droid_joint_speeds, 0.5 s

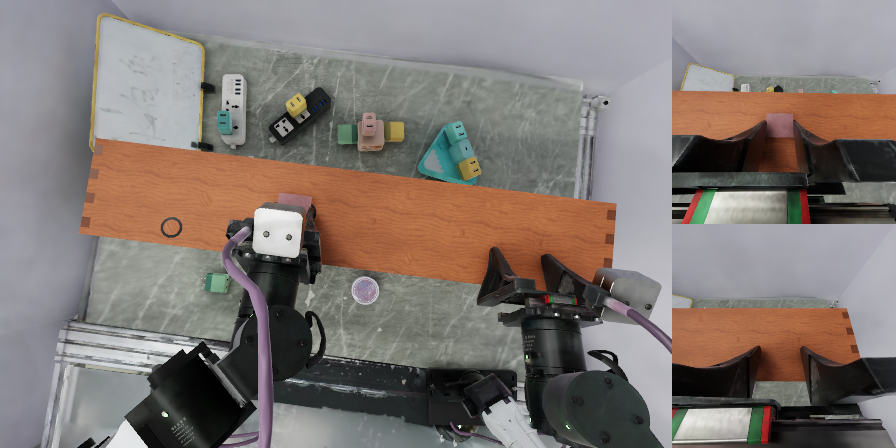R joints 30 61 83 -45 32 13, 292 -237 387, 94 -9 -34, -9 -100 0, 66. L joints -49 88 102 -40 -39 -18, 344 63 389, 93 -11 -34, -11 -99 2, 44. Camera 298 8 853, 7 -1 -100, 2 -100 1

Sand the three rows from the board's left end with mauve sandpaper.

[0.00, 0.00, 0.00, 0.00, 0.00, 0.00, 0.28, -0.14, 0.18, 0.21, -0.02, -0.15, -0.08, 0.69]
